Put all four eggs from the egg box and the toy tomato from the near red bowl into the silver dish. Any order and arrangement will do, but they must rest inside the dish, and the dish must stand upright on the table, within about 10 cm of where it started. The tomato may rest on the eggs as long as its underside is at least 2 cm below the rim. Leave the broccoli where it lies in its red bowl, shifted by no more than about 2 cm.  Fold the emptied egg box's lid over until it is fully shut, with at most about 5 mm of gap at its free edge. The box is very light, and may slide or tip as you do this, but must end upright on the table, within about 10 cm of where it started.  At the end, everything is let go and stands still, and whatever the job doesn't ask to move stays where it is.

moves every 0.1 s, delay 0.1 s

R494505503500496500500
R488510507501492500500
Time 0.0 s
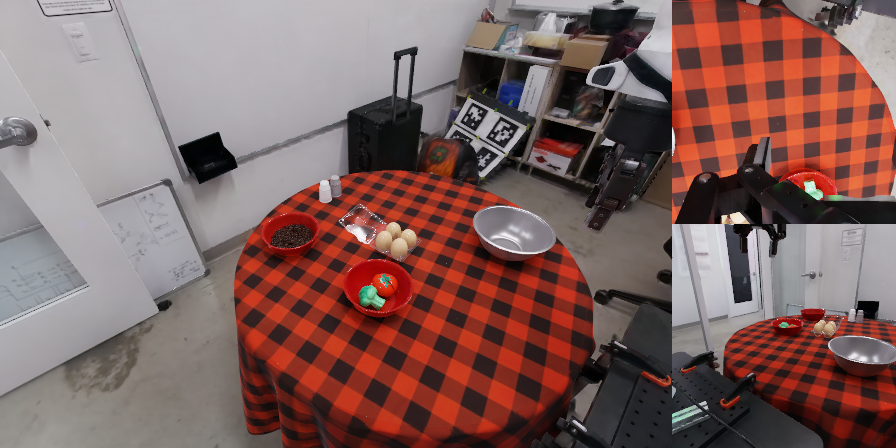C539 R588581346487598487442482420084e666489260

R474522515502483500500
R462532523503476500500
R450543532504468499500
R443550539504463499500
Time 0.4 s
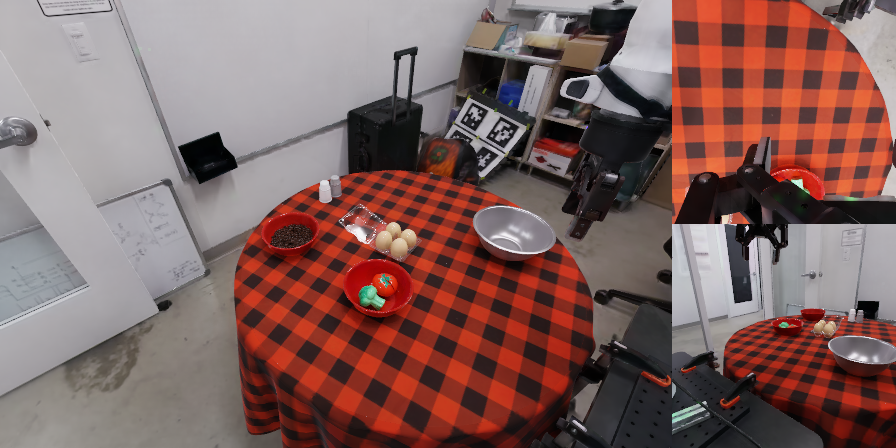C539 R581586348488599489456485412084e661486267

R438555544504460498500
R435557547504458498500
R433558547504458498500
R431558548504458498500
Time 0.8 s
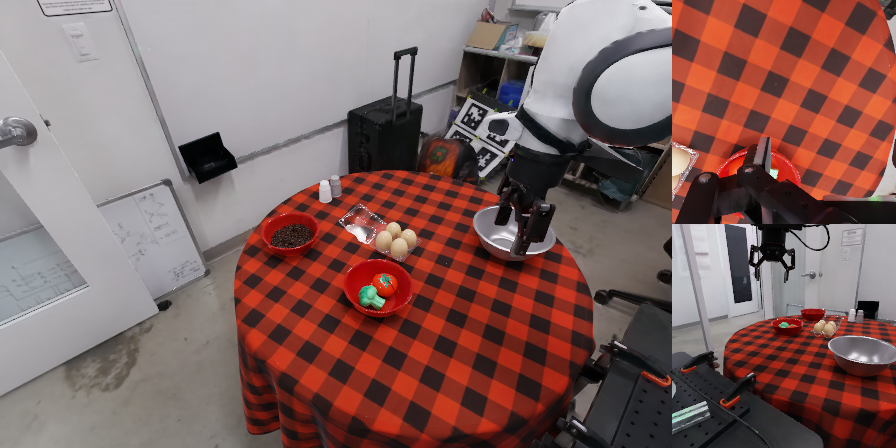C539 R565601358493599491494491401084e642482285

R431558548504458498495
R431557548504458499495
R430557547504458499500
R428558546504458499500
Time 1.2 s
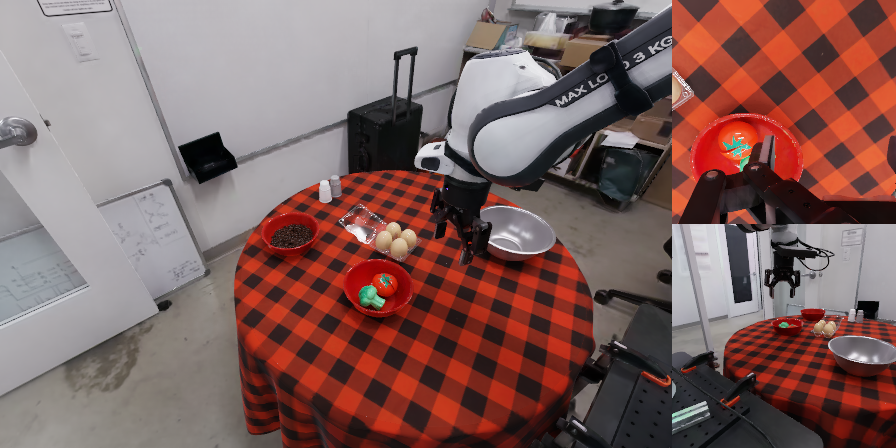C539 R547617369498600494535495406078e618487300

R431555543504461500500
R435552541504463500500
R449542535503471501500
R461531531502477500500
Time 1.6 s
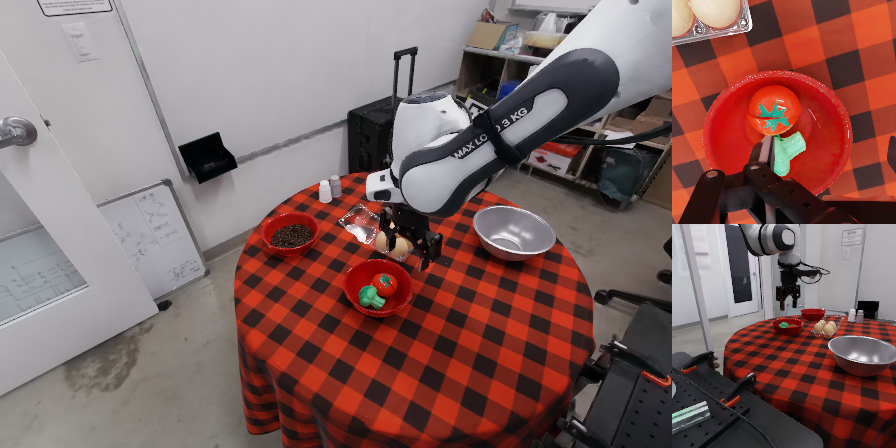C539 R529632379500600498567498426078e599499311

R476518523501486500500
R486508517501491500500
R493501511501495500500
R497499508500497500500
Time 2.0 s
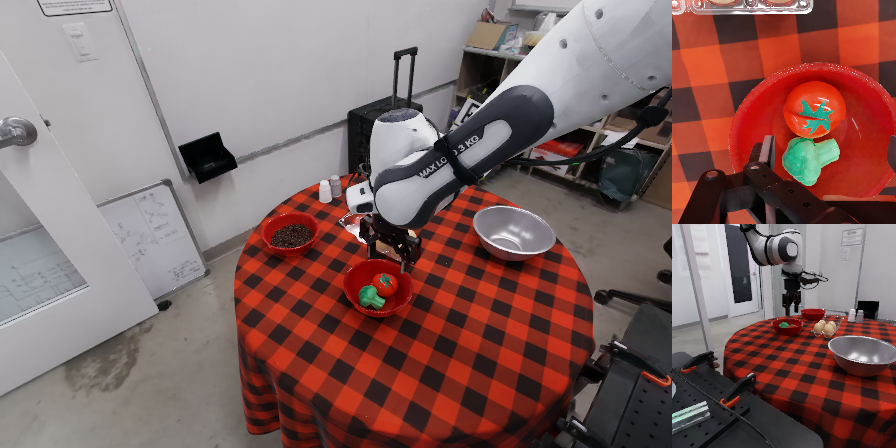C539 R522639384500600500577499436078e592507315

R498498506
R499499505
R500500504
R500501502
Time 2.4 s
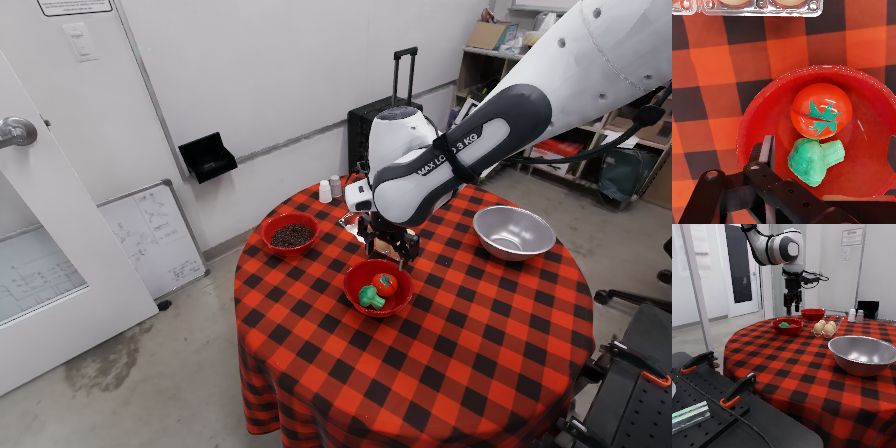C539 R521638385500600500578500437078e592507316

hold
hold
R501508498
R503515498
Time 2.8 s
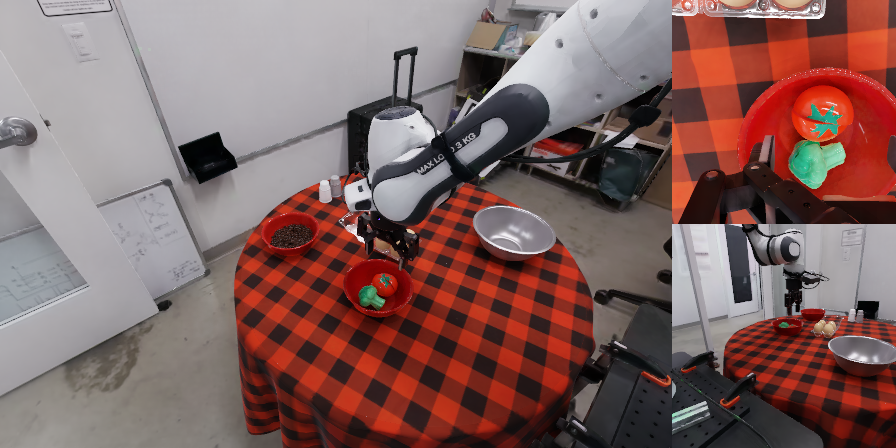C539 R521639385500600499578499438078e592508317

R504530497
R504541498
R502544499
R501542500
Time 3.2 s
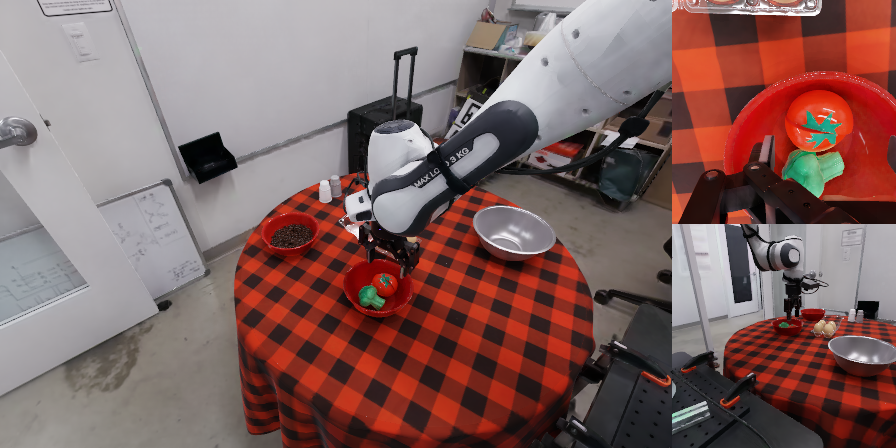C539 R522646384502600498578498438078e590511319

R499533501
R498525503
R496514504
R496506504502500503500
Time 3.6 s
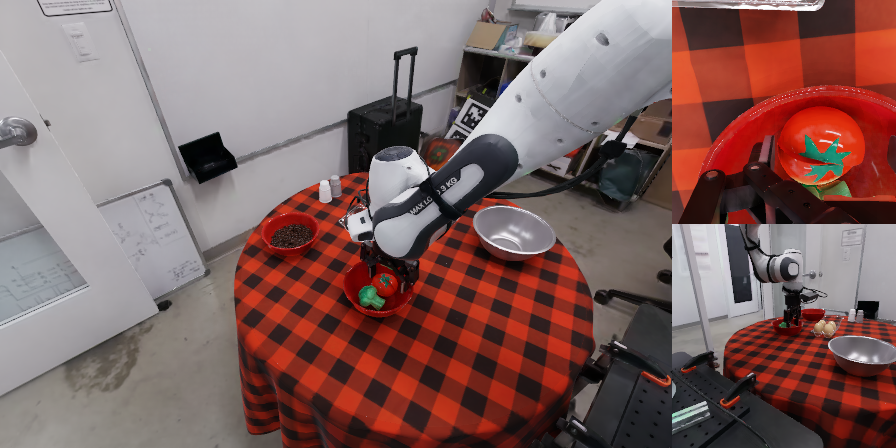C539 R523657384502600498579497438078e587516321

R497501503
R497500502
R498499502501501502460
R499499501501501502460
